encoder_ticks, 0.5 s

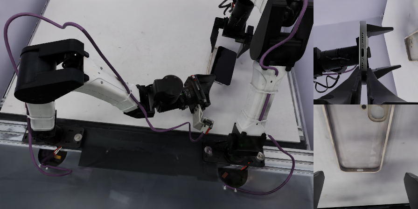R joints 2 127 107 -74 0 14, 383 -279 73, -5 0 -100, -19 -98 1, 94. L joints -76 114 55 49 -10 91, 193 -201 160, 40 -90 -16, -1 17 -99, 8. Camera -149 -63 699, 41 4 -91, 10 -99 0
2075,3497,3271,1212,2050,2202,94,1180,3341,2676,2610,1932,3088,8

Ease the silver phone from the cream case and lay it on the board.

2075,3301,3315,1014,1977,2232,95,1180,3341,2676,2610,1932,3088,0
